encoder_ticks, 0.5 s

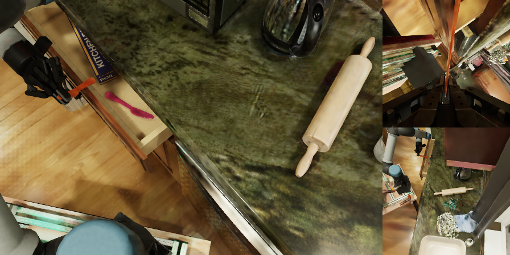R joints -122 -44 89 -63 -115 27, 194 355 24, -10 -96 -28, 79 -24 56, 4. Camera 82 -119 798, 28 21 -94, 60 -80 0
655,1550,3057,1334,734,2360,4

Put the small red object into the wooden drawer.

653,1512,3141,1229,751,2282,0
